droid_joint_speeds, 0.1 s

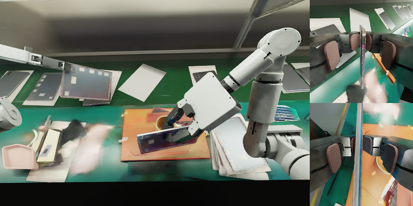R joints 143 -93 -90 -91 63 137 -47, 299 -38 203, -20 62 -76, 98 18 -12, 15. L joints -136 -69 73 -91 -65 119 9, 622 408 279, 35 -69 -63, -56 -70 45, 15. Torso joints 254. Base. Head 0 54. Camera 63 -1 748, 59 0 -81, -1 -100 -1

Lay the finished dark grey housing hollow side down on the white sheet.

[0.34, 0.07, 0.38, -0.20, 0.28, 0.46, 0.26, 0.86, 0.00, 0.00, 0.00, 0.00, 0.00, 0.00, 0.00, 0.86, 0.000, 0.000, 0.000, 0.00, 0.00, 0.00]
